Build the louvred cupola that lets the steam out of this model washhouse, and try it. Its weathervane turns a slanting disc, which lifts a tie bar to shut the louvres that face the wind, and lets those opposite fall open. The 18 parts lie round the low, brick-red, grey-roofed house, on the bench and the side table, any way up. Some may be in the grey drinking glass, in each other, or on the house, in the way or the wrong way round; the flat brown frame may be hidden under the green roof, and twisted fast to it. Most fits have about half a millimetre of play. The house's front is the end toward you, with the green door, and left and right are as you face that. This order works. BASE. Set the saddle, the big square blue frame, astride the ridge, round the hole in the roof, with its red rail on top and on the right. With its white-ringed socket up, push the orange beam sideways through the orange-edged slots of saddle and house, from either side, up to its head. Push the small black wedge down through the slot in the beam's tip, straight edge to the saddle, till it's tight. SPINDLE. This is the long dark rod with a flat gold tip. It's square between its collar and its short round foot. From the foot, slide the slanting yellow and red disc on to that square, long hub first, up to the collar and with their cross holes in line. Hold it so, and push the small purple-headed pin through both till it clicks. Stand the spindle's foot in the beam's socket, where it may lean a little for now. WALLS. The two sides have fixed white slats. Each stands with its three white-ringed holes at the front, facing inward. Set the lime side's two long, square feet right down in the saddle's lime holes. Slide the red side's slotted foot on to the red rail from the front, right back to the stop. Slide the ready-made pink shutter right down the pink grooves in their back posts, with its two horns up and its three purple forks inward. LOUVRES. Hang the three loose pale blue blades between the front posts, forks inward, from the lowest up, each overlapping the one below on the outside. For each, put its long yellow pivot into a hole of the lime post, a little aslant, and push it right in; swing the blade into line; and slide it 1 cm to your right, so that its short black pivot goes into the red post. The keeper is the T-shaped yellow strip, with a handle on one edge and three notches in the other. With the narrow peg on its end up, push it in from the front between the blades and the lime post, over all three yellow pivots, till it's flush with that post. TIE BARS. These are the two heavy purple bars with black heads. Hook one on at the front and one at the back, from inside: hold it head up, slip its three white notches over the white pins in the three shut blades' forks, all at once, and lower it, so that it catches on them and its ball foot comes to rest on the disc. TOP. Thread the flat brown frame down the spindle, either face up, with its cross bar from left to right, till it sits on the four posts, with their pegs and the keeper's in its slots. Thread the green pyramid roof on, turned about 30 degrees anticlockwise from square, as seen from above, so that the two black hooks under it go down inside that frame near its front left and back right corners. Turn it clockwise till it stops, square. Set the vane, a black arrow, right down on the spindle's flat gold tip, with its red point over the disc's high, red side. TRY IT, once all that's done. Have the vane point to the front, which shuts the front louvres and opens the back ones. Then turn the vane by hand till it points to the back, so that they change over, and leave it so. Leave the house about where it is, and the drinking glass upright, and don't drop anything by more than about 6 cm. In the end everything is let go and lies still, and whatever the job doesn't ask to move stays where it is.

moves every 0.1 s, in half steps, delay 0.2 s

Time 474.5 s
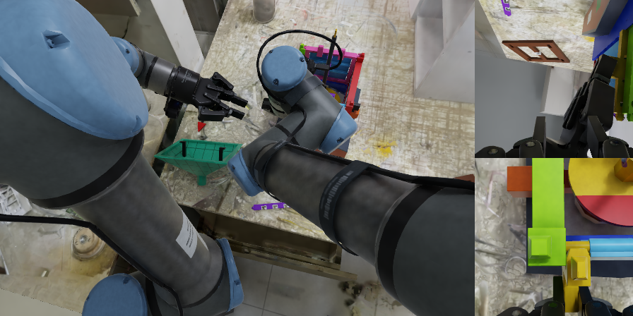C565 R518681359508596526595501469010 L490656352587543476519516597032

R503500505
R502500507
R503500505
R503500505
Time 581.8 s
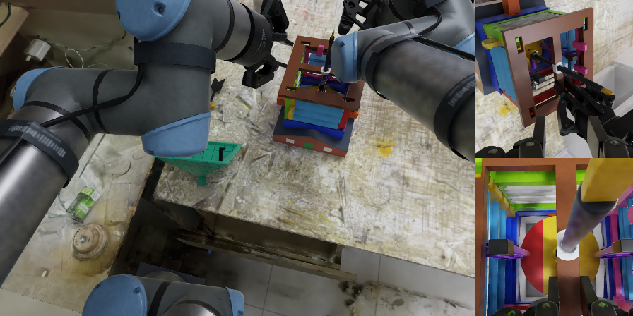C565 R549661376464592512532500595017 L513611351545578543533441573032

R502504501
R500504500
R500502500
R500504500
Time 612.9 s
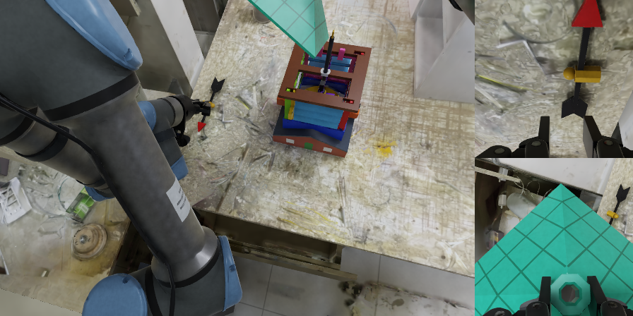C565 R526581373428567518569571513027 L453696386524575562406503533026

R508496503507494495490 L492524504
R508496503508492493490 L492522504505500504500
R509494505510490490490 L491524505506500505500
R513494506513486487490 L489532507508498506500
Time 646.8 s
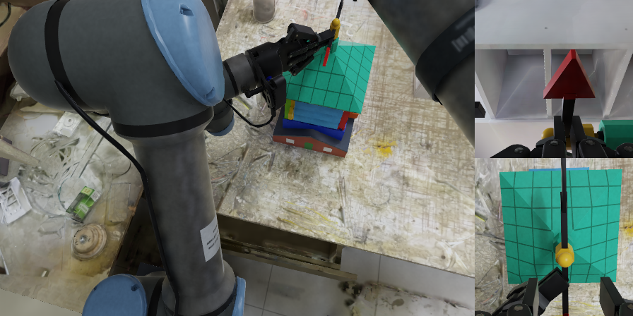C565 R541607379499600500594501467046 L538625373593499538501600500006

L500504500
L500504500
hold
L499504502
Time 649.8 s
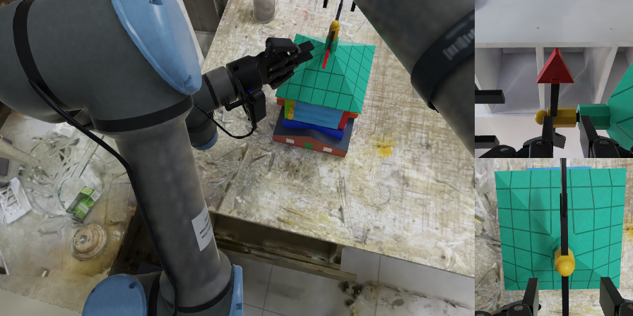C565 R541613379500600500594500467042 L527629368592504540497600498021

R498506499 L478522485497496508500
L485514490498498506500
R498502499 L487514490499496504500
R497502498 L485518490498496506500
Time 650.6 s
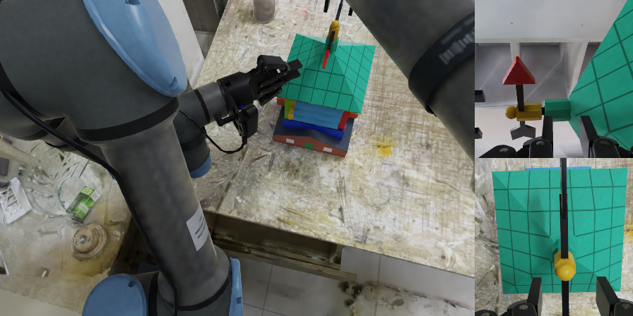C565 R541616379500600500594500467041 L521636362589513544489599494021

R498504499 L481520485495496509500
R498504499 L481522485495494509500
R498504499 L481520485498496509500
R498504499 L482522488498496506500
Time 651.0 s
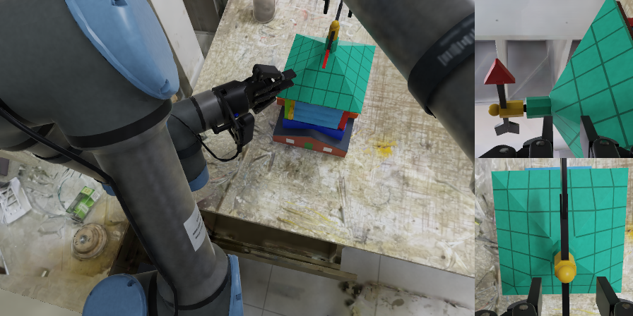C565 R541617379500600501594500467041 L517640359587519546484598491021

R498502499 L483518489498496506500
R498502499 L486516489498496506500
R498502499 L487514490498496506500
R498502499 L486514492498498506500
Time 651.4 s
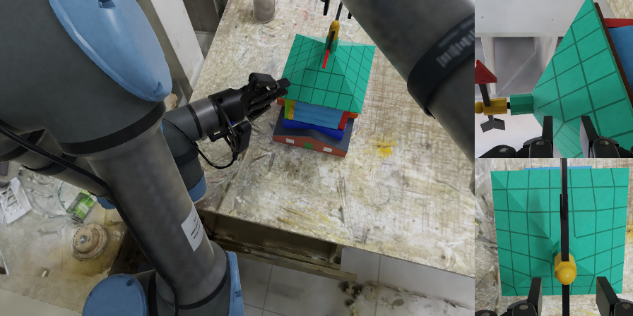C565 R541617379500600500594500467041 L514644357585523547480597489021

R498502499 L488512493
L492506497
R498502499 L494506498499498502500
L494508495
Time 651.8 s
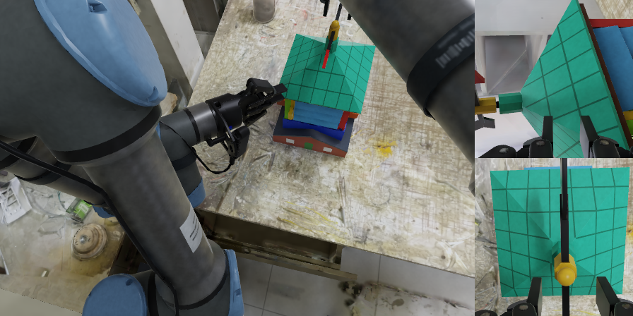C565 R541618379500600501594500467041 L512646356584526548477597488021

R500502500 L492510494498496503500
R500500500 L491510495
R500502500 L492508497499498504500
L492508497
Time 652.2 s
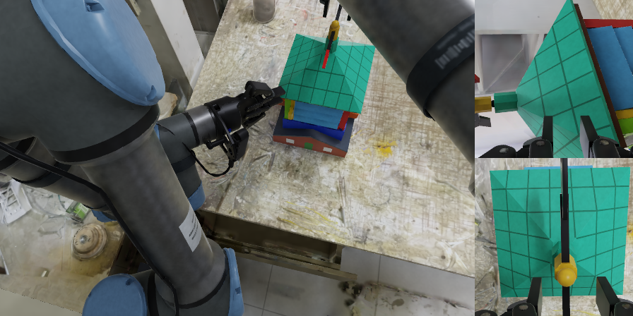C565 R541618379500600501594500467041 L511647355583528549476596486021

R500502500 L495506496
L494506498499498502500
R500502500 L495504496
L494506498
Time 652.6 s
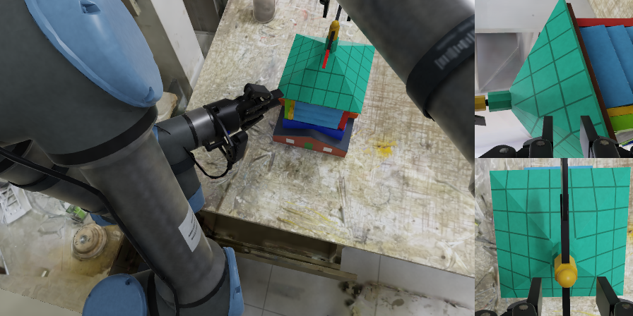C565 R541619379500600501594500467041 L511648354582529549475596486021

L496506499499500502500
R500502500 L497506498
L497504498
L495504496499498502500
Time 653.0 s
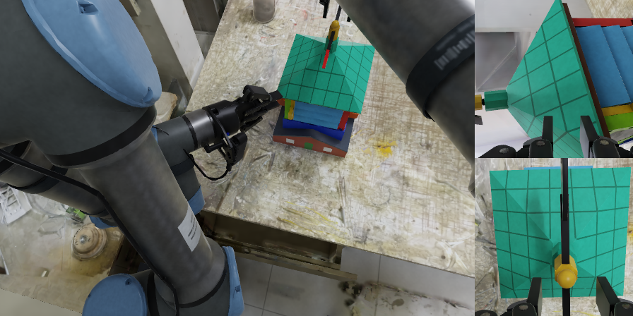C565 R541619379500600501594500467041 L510649353582530549474595485021

L496504499
R498502499 L496504499
L496504499
L495506496499500502500
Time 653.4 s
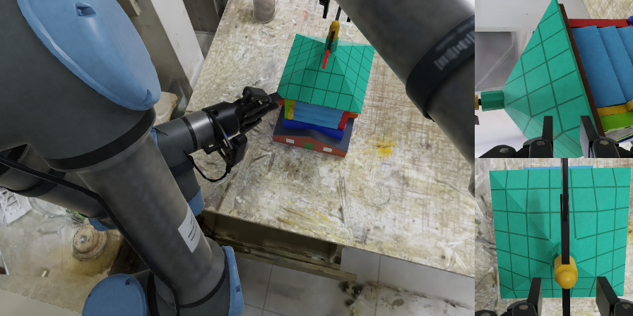C565 R541619379500600501594500467041 L509649353581531550474595484021

R500500500 L495506496
L498504499
L499502502
hold
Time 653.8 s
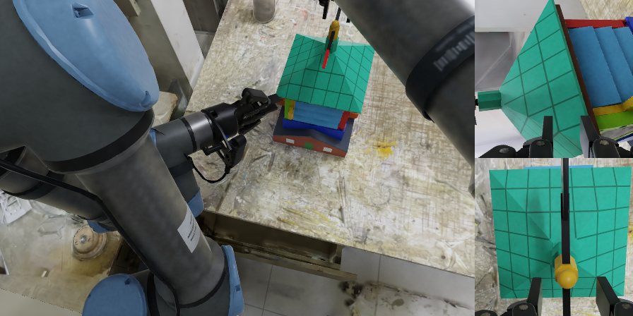C565 R541619379500600501594500467041 L509650352581532550473595484021

hold
hold
R500508500
R500514500
R500518500
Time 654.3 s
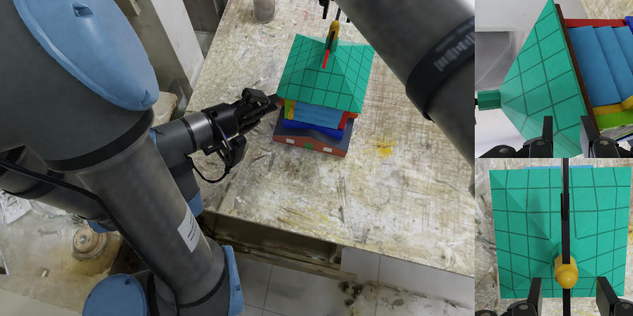C565 R541620379500600501594500467041 L509650352581532550473595484021

R500516500
R500516500
R499516502499498502500
R499514502
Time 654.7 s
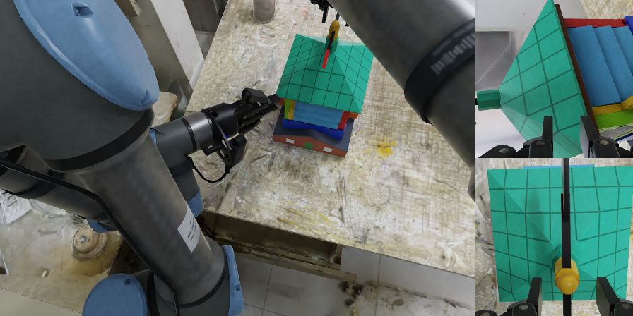C565 R541622379500600501594500467041 L509650353581532550473595484021

R502512501
R503512500
R502512501
R500512500
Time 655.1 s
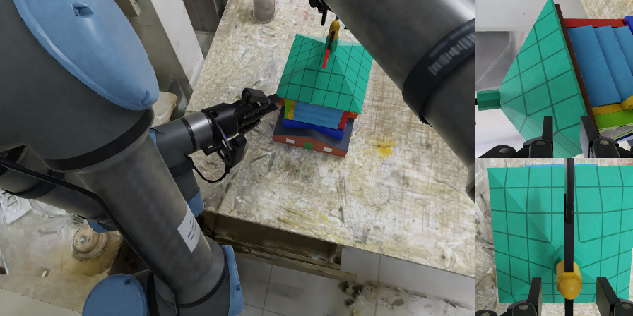C565 R541624379499600501595501468041 L509650353581532550473595484021

R502512501
R500512500
R502510501
R500510500
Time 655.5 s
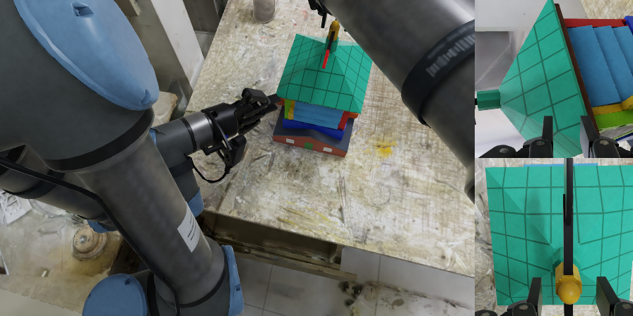C565 R541625379499600501595501468041 L509650353581532550473595484021

R500508500
R500508500
R502510501
R502510501
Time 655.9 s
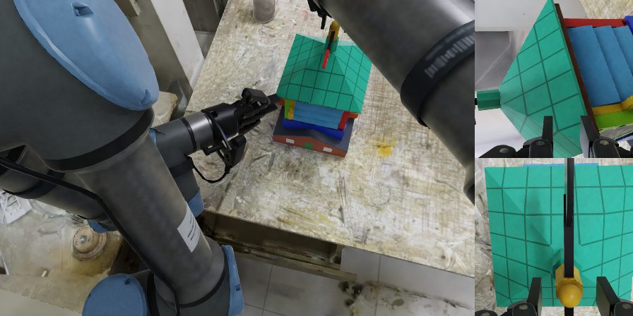C565 R541626379499600501595501468041 L509650353581532550473595484021

R500510500
R500510500
R500510500
R502506501
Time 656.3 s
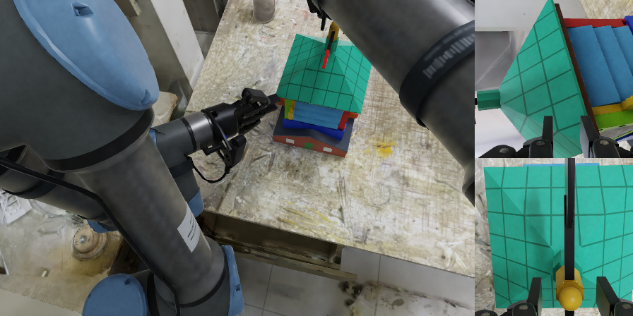C565 R541627379499600501595501468041 L509650353581532550473595484021

R502504501
R500504500498500499488
R500504500498500499488
R502502501498500499460
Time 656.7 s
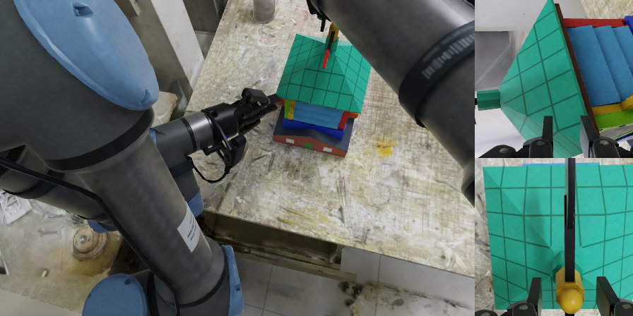C565 R541628379499600500595501468041 L509650353581532550473595484021

R500502500500500500470
R500500500500500500471
R500502500500500500480
R501502498500500500480
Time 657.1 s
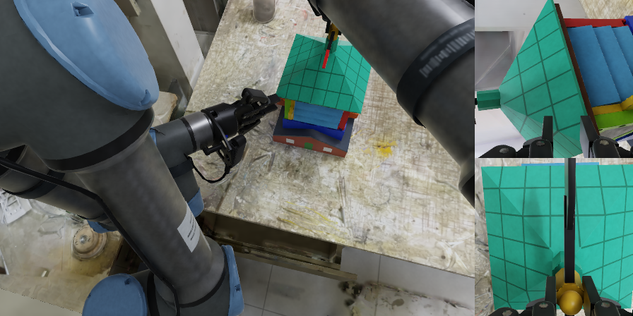C565 R541628379500600500595500468020 L509650353581532550473595484021

R500502500500500500480
hold
hold
hold
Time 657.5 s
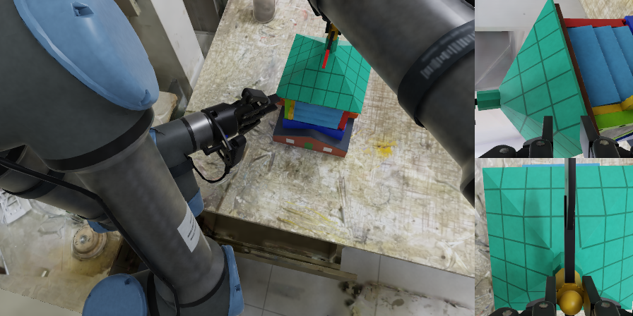C565 R541628379500600501595501468020 L509650353581532550473595484021

R501502498497510500490
R501502498497520500490
R501502498498538499490
R501502498500550500490
R501502498500566500490
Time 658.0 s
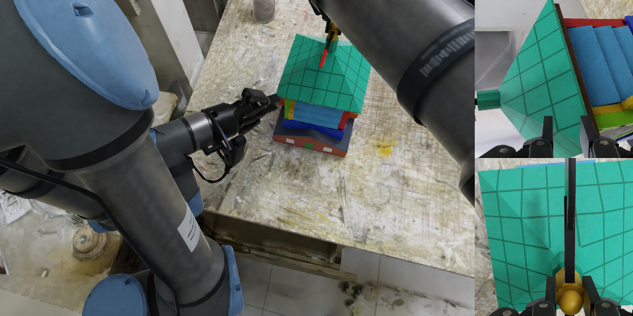C565 R541628379499600500590501457020 L509650353581532550473595484021

R500502500500574500490
R501502498498580499490
R501502498498580499490
R501502498499580502490
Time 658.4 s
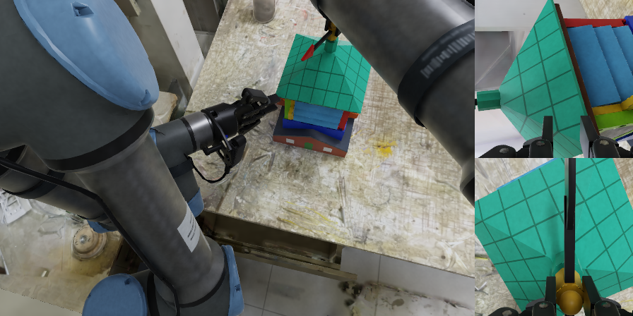C565 R541628379500600501562501422020 L509650353581532550473595484021

R500502500500580500490
R501502498500580500490
R501502498498580499490
R500502497497580500490
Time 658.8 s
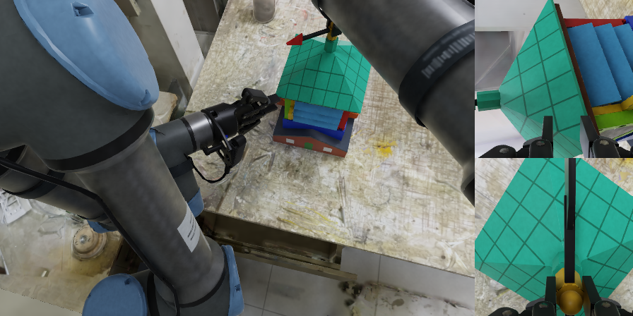C565 R541628379500600501515501401020 L509650353581532550473595484021

R501502498497580500490
R501502498500580500490
R501502498500580500490
R501502498500580500490
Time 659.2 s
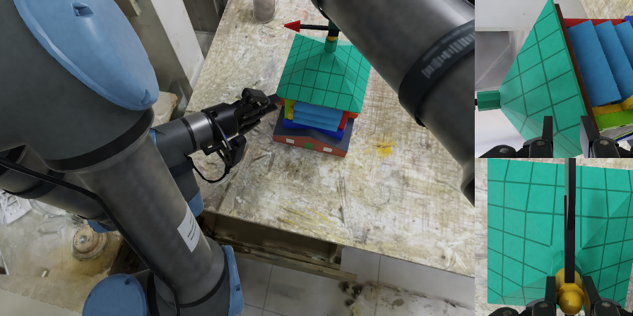C565 R541628379499600500465500406020 L509650353581532550473595484021

R500502500498580499490
R501502498498580499490
R501502498498580499490
R498502499500580500490
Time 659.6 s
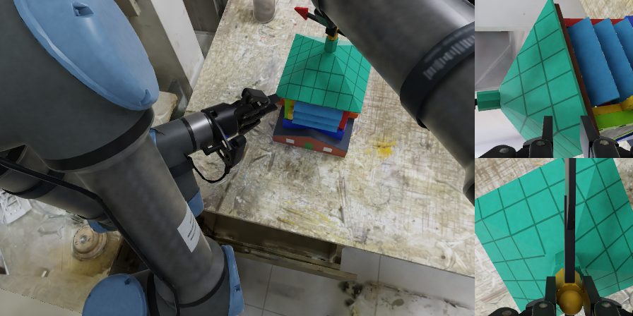C565 R541628379500600500423500436020 L509650353581532550473595484021

R500502497500580500490
R500502497500580500490
R501502498499580502490
R501502498499572502490
